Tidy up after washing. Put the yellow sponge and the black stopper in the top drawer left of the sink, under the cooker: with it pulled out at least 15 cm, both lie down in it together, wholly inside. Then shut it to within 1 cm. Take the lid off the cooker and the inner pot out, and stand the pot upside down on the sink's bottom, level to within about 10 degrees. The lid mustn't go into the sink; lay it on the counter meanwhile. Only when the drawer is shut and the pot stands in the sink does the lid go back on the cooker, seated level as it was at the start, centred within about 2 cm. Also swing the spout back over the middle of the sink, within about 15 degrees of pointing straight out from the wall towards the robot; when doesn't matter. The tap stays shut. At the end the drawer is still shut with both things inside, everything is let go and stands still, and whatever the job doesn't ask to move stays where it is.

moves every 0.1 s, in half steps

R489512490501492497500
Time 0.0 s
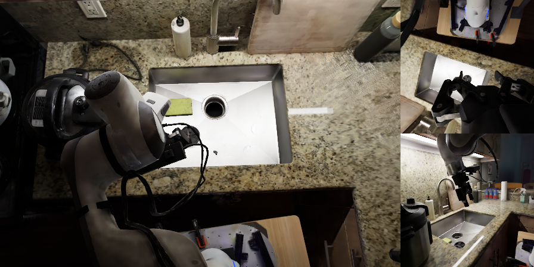C577 R480696274524594477407515465088e508602183

R480522482502484496500
R463540466503470493493
R453552458506460491493
R465542463506464491495
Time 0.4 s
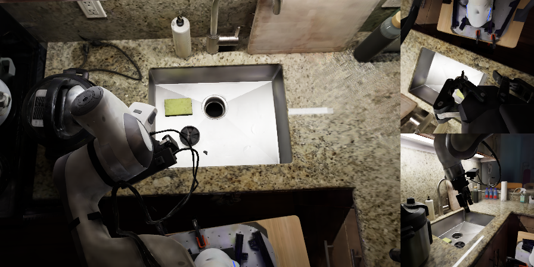C577 R474702270528594479412517455080e507603182

R467544462508462490500
R469542461511460491500
R475534466509464492500
R470538462511460491491
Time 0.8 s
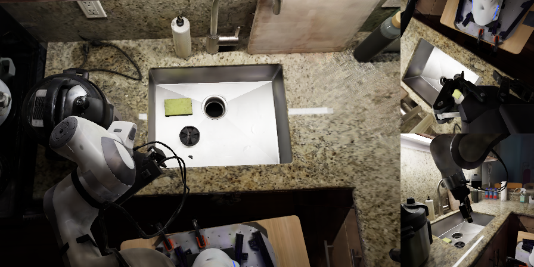C577 R467709264535593487422521441080e507603181

R466542460511458491491
R473536467509462492493
R470540462509460492500
R465542463509458492500
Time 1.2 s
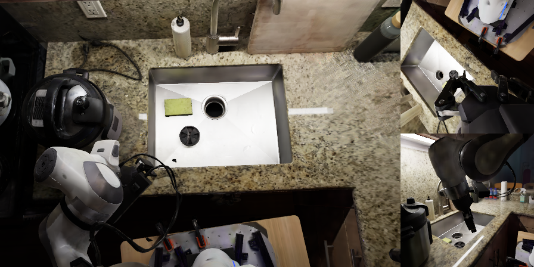C577 R462715258540592495433525430072e506603179

R471534471509464492500
R466540467509462492492
R460546466508458490492
R466540472506464491493
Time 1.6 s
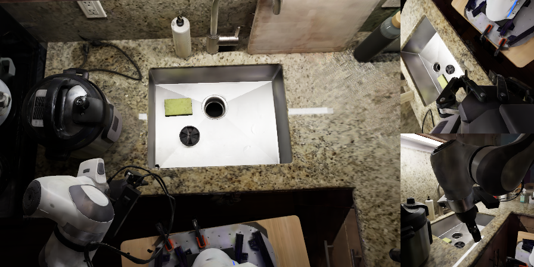C577 R455722251543590507451530418063e505603178

R458546467506462491500
R453550466508460490495
R460544473507466493495
R454550467510466494491
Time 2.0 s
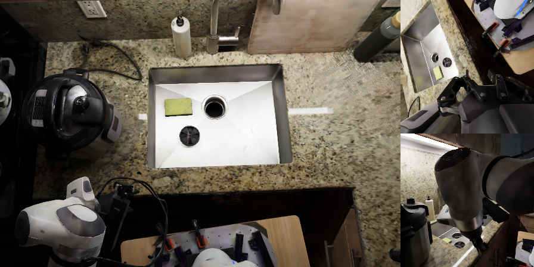C577 R449729246545588517469534411058e502603180

R450554468513464494500
R455548473512470497500
R449552470515468498500
R443556472517466501500
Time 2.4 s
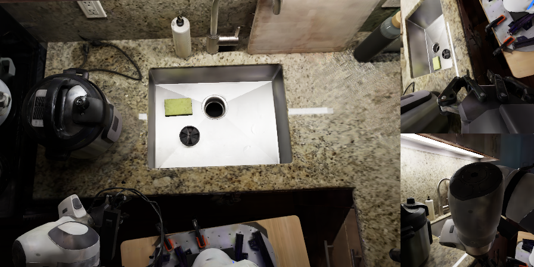C577 R444735242543586528483538409054e499603183

R449548478515472502500
R444554473520472506492
R439558477524470509492
R449548482521476508494
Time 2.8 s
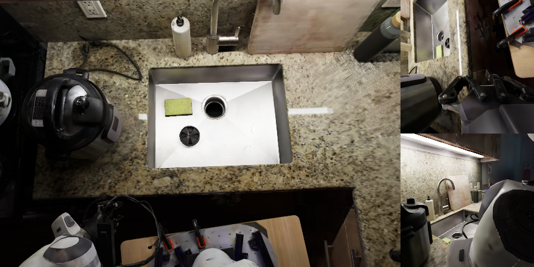C577 R435743238535582545500549413046e494604189

R446552481522476512500
R439554486527476517500
R431556491532474522495
R427560488536476527495
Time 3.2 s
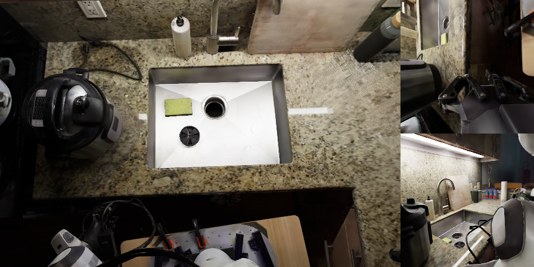C577 R429749237524577559507559420045e488606196

R428558493537478529493
R431552498534482528500
R442540501525488522500
R449534505521492520500
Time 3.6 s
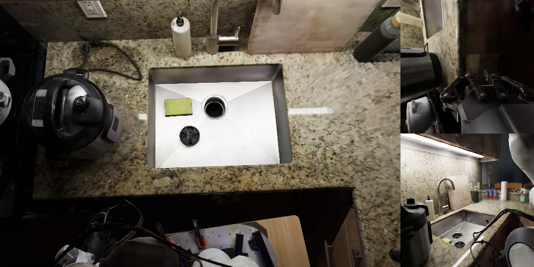C577 R420757236505567574508573433038e478612206

R453528508520492518500
R457524510520492518500
R464522506518492515500
R470518504515494512500
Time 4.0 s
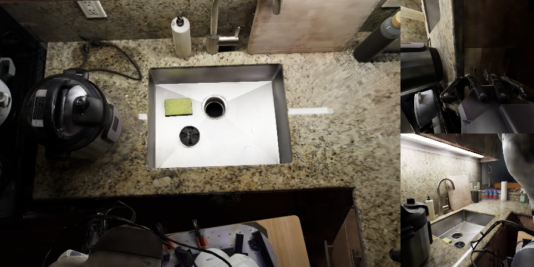C577 R416760236497561579506579439038e471617210

R473514505513496510500
R474512507513496510500
R472512508515496512500
R474512507515494512500
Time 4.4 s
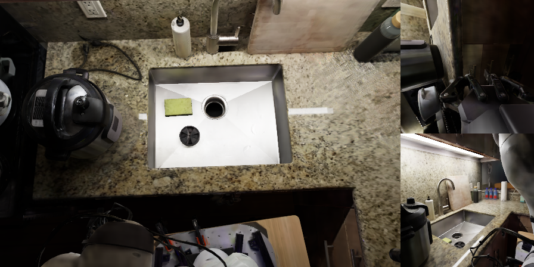C577 R413762236494557582504582443038e468620212

R478510506511496510500
R484506505507498507500
R487502506505500504500
R488498507
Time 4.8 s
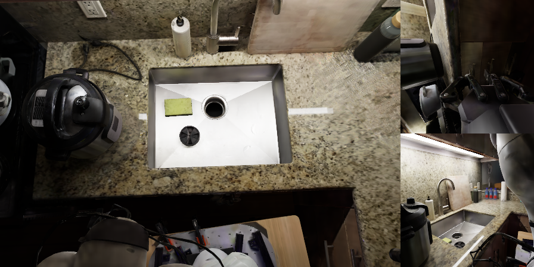C577 R412763236491554583503584446038e465622212

R488498507
R490498506
R491500505
R494500501
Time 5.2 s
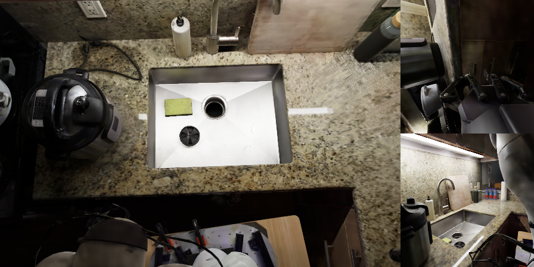C577 R411763237491553584503585447038e464622212

hold
hold
hold
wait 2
R499508514
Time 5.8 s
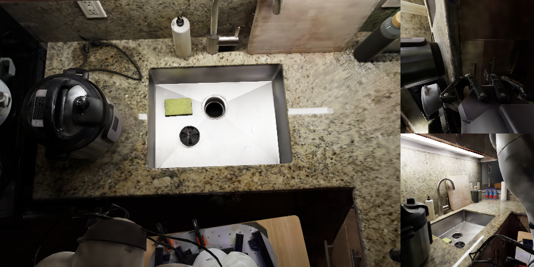C577 R410763237490553585502585447038e464623213

R498516527
R496526540503500501495
R496534547503500501494
R497540549502502499494
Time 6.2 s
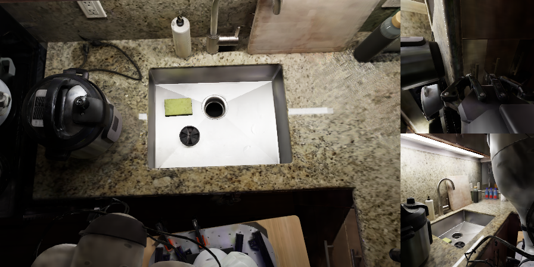C577 R410766243489551586502586449032e462625215

R494542548
R493540546500502500500
R492538545
R497528530
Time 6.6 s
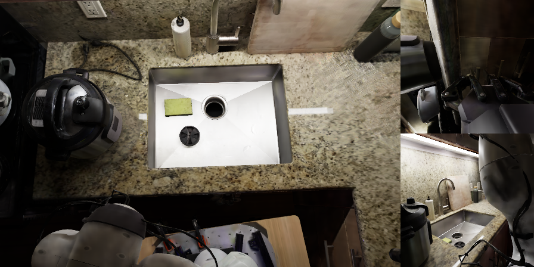C577 R409771250489550586502587450031e460629219

R499518517
R501508506500502500469
R501502502500502500469
R501500502500500500471
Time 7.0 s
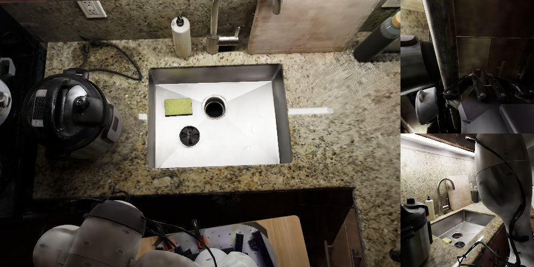C577 R409772252490549587502587451016e459631220

R500502500498500501481
R501504494497500499488
R501504494497500499487
R501504494497500499487
R501504494
R501504494
R501504494
R501504494
R501506483488500500490
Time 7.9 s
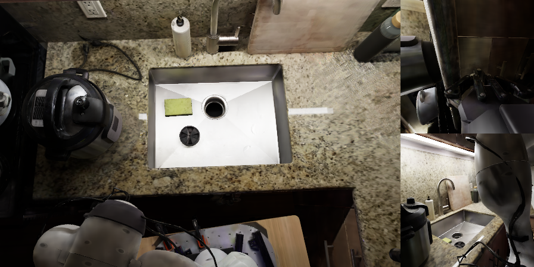C577 R409772252490549587501587451013e459631220

R502506473481500500490
R503506451468500498490
R504508430456498497490
R504508411446498496490
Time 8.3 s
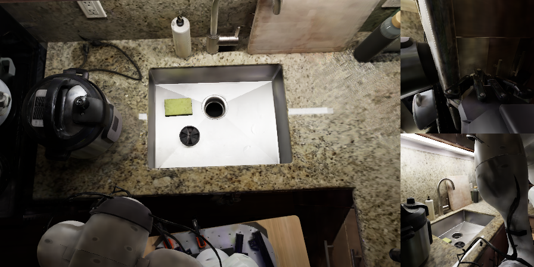C577 R409772249491558581500581442013e463628221

R505508398440496494490
R506508395440496494490
R506508395441496496490
R506508395450498495490
